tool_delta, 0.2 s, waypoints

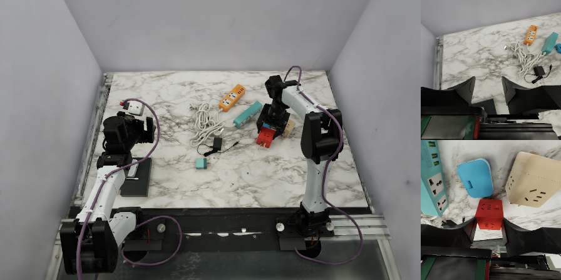R 243 906 549, 0 100 3, 90 1 -43, 60. L -241 777 504, 21 35 91, 97 0 -23, 68. Camera 960, 0 87 49, 100 0 0

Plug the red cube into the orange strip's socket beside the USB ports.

R503492453501507501458 L500500500500500500501
